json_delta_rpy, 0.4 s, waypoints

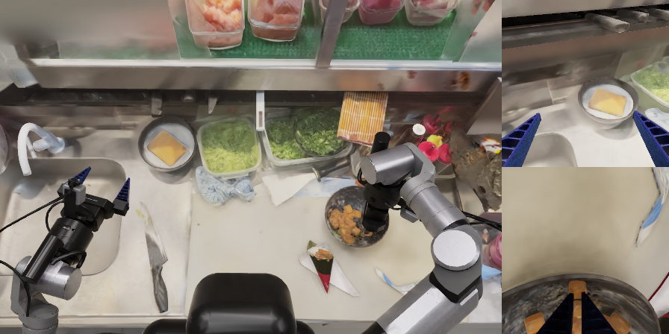R 348 -358 64, -29 -9 -95, -92 30 26, 11. L 442 317 217, 94 -26 -22, -27 -96 -2, 103. Camera 35 -32 1211, 40 -1 -92, 0 -100 1

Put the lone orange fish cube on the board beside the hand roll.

{"right": {"position": {"x": -60.4, "y": 84.8, "z": 96.8}, "rotation": {"roll": 10.7, "pitch": -9.3, "yaw": 16.4}, "grip": 0.09}}
